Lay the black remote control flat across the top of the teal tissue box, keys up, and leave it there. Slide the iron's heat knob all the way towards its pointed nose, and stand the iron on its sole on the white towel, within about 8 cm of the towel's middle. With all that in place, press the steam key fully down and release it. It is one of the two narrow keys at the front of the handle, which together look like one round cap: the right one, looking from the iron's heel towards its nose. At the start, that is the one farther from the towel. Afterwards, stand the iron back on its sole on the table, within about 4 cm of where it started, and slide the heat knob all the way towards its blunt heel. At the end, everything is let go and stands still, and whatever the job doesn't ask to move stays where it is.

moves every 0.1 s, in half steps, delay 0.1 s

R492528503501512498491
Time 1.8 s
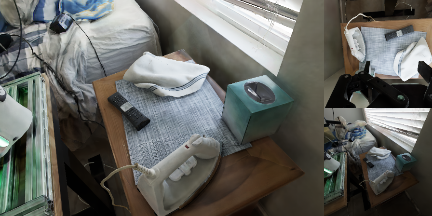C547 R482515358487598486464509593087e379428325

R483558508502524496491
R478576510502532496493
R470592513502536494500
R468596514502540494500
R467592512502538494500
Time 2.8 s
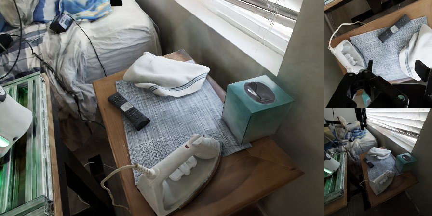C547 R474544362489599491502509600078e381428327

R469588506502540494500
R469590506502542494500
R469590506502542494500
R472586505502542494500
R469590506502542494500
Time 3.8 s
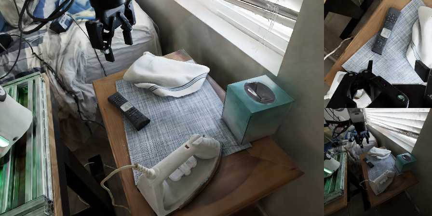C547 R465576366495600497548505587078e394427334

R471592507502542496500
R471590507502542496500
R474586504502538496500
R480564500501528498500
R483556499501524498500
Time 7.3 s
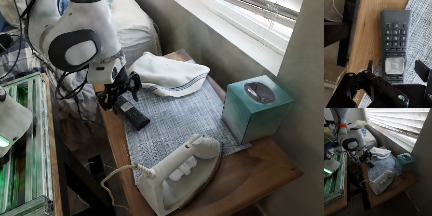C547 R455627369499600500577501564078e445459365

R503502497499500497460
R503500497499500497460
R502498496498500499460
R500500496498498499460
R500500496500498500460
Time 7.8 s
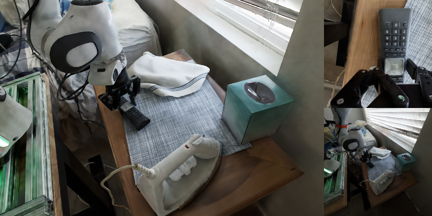C547 R456628369500600500578500563048e446460366

R497500497500498500460
R497500497500498500460
R496500498500500500460
R496500498
R496500500
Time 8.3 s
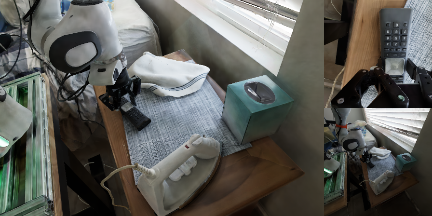C547 R457628369500600500577500564048e445460366

R496500500
R496500500
R503454497
R512410497
R521366496
R529330493
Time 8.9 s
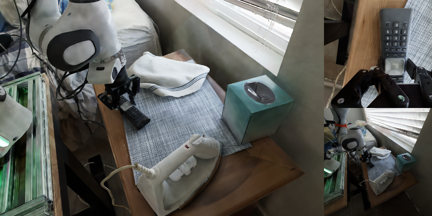C547 R457625368500600499577500564048e443457364

R523354492
R526348485
R531348479
R558354471500500500490
R587356461499504497490
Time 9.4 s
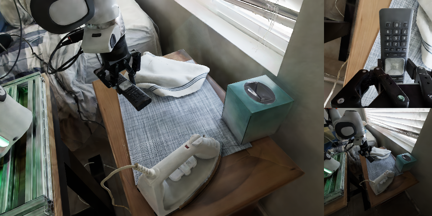C547 R463601369498600501577500563048e425437346

R600386456497508497490
R603416464496512498490
R602442470498514499490
R576466481497510501490
R579480480499510502490
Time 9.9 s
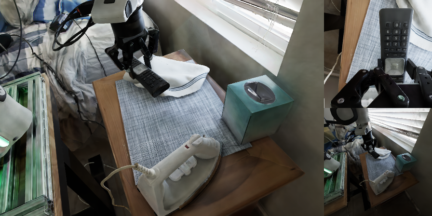C547 R478587364501600501581499559048e413431338

R586490478499510502490
R601496474499512502490
R584498478498510504490
R589500475498510504490
R594502473497510503490
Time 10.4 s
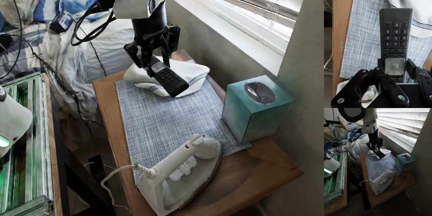C547 R491585360501600501585499553048e420433337

R606500472497512503490
R587498475497508503490
R590500474497510503490
R595500472497510503490
R606500467497512501490
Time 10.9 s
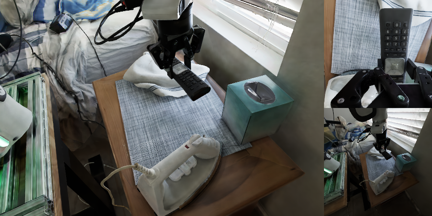C547 R505586358500600502588499548048e428436337

R586498472497510501490
R589500471497510503490
R593500471497510503490
R605498469497512503490e558538486
R585498474497512503490e548532486
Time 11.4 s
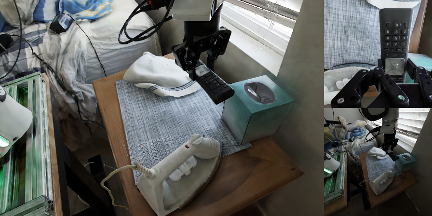C547 R518586355501600502590499544048e435440336

R589500471497512503490
R593502471495514502490
R600500471495514502490
R585500474495512502490
R577500473495512502490
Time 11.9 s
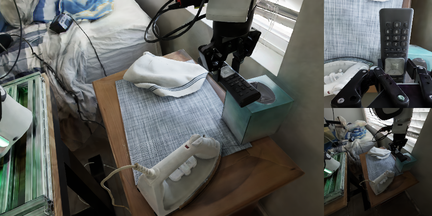C547 R532587352501600503592498539048e443446335

R569500471495512502490
R563498471495512502490
R558496473493512501490
R549496473493510501490
R541496476492510503490
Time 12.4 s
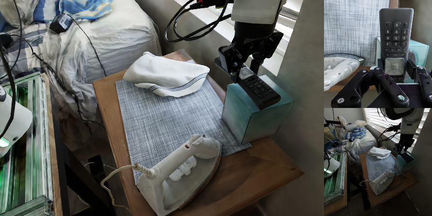C547 R541588350501600503594498535048e448451334

R536496477494508504490
R535494476494508504490
R535494476493508501490
R535494476493508501490
R527494477493508501490
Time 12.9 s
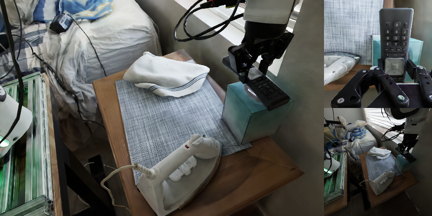C547 R546588349501600503594498534048e451453334

R520494478495508502490
R516494479495508502490
R513494480495506502490
R511492481495506502490
R511492481495506502490
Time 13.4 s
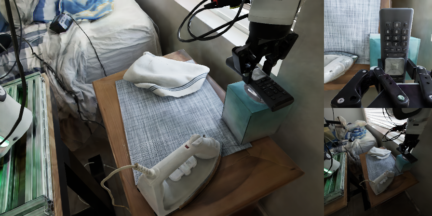C547 R548588348501600503594498533048e452454334

R510492482493506501490
R508496486495504502490
R503500493
hold
hold
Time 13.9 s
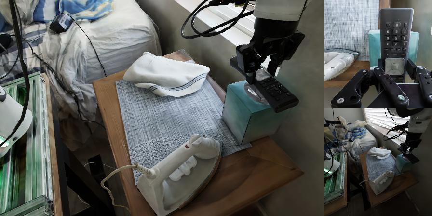C547 R549587346499600500595500530048e452455334

hold
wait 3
R498510504
R497522503500498500490
R496530505
R498528506
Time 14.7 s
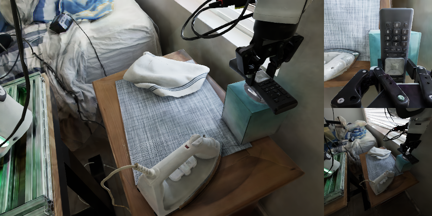C547 R548588346499600500595501530048e453455334

R501526507
R504522506500496496490
R506520507501496494490
R505522509501496494490
R502522510
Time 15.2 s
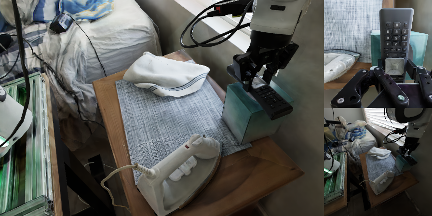C547 R548593346498600500595502531048e454457334

R500520509
R500514509
R501508507
R503504508
R503502508
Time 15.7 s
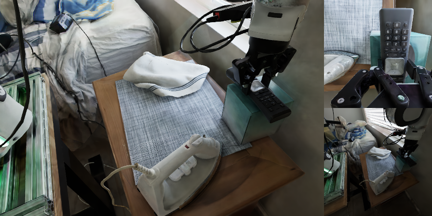C547 R548595346499600500595501531048e455459334

R499504506
R497504503
R496504500
R494502499
R494502499
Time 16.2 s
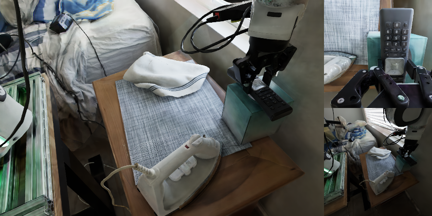C547 R549595347500600500595500532048e455459334

R494502499
R494502499
R494502498
R494502498
R494502498
R494502499501500503520
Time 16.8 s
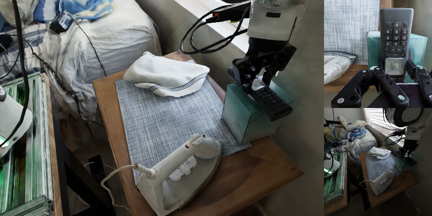C547 R548595347501600500595499532048e455459334

R496502500501500503520
R496502498501500503520
R500500500499500502515
R506494501500500500507
R511492500
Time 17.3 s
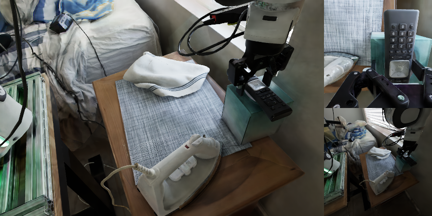C547 R547597347499600500595501532068e455458334

R511492500
R511492500
R508494501
R504496502
hold
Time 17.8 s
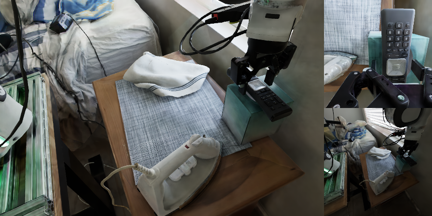C547 R548596347500600500595500532068e455458334

hold
R497464501
R497426501
R490406493497494501519
R477398488497488501519
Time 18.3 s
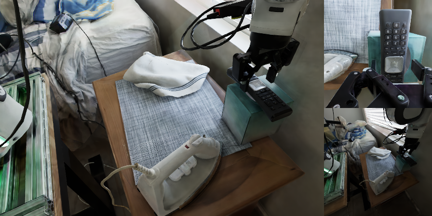C547 R549590347499600499594501533070e453456334

R464422482492474503517
R454452476488464503508
R446480470482456505500
R442496464481452505500
R442502464478450506500
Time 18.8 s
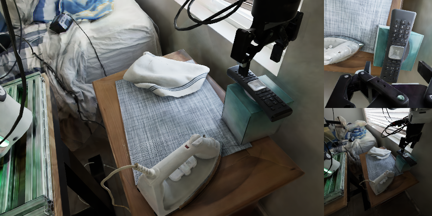C547 R544580343497600493585506552087e447450334

R441500461479448504500
R442496462479448504500
R444494463481448503500
R446492464481448503500
R448492464482448501500
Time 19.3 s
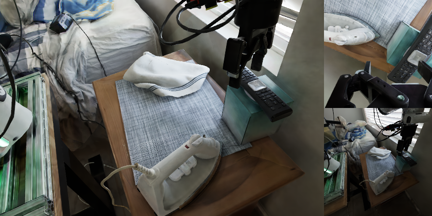C547 R536581337496598479565518574087e444447334

R449494467482446501500
R448494469483446499500
R447494471483446499500
R447494471485446500500
R447494472485446500500
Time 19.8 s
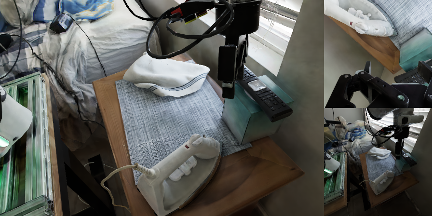C547 R528581330501594467538530587087e439443334

R448492475484446502500
R448492475484446502500
R449492478486446503500
R448492480487444501500
R448494480488444503500
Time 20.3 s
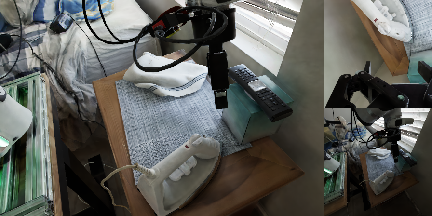C547 R521582323510590457508542590087e434440334

R445494481488444503500
R444492482488444503500
R445492485488444503500
R446494488489444504500
R448496490489446504500
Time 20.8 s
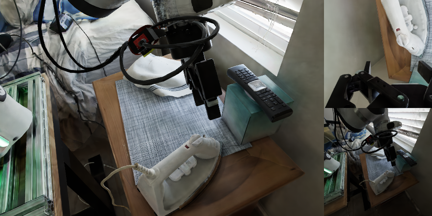C547 R513582316521585451478553582087e429437332

R449498493489446504500
R443506491491450505500
R438514488494456504500
R438524488499470502500
R442530492504484500500
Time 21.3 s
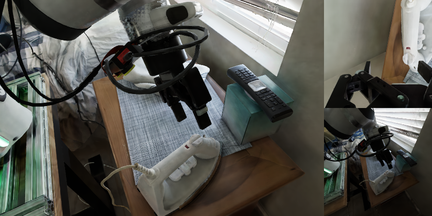C547 R506584310532580450454559566087e426435331

R451530498507492499500
R459530504509496500500
R467530505511498500500
R469530506511498500500
R471528507511498500500
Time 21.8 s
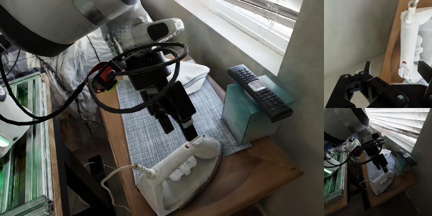C547 R501587307534579450452561564087e427435330

R471528507511498500500
R471528507511500500500
R473528508511500500500
R474524510511500500500
R477520512510498502500
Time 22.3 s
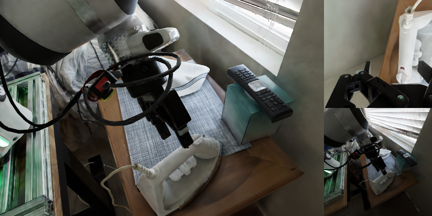C547 R499590305534579450453561564087e429436330

R479516513510498502500
R481512514510498502500
R483512514510500502500
R483512514511500500500
R484510511510500502500
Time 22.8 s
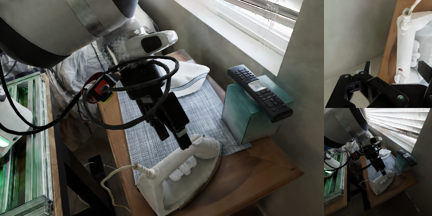C547 R498591306534580451452559565087e429437330

R488506508506500501500
R495504507
R499500506
R502498505
hold
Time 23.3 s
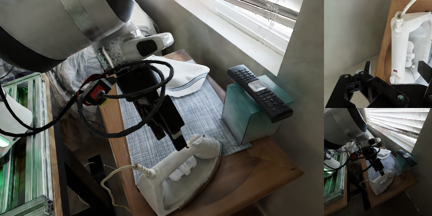C547 R496592307534582454452557566087e429437329

hold
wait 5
R504526486
R507552475500498500500
R506560472
R509574469
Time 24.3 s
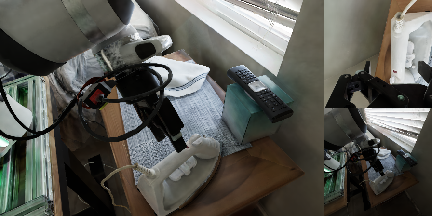C547 R496595305535582454452558566087e432438329

R513576475
R518572479499498502500
R518564484
R516550489
R516540489
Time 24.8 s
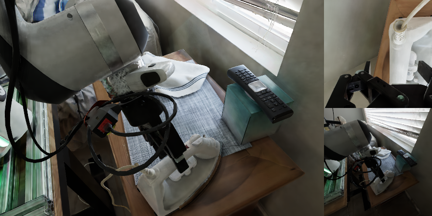C547 R496605301534582454451557566087e441444327

R516534489
R516530487
R516530487
R516530489
R516530489
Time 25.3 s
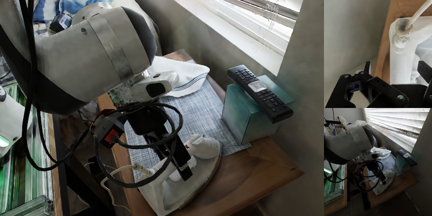C547 R498608299534582454451557566087e445447327

R512528492
R511524494
R508520497
R507516499
R507514499
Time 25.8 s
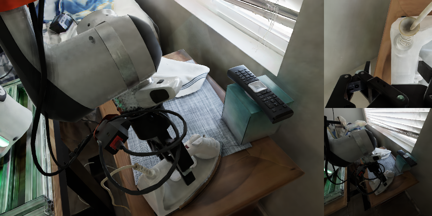C547 R499610298534582454451557566087e447450326

R505512498
R505512498
R504512500
R503510499
R503506499
hold
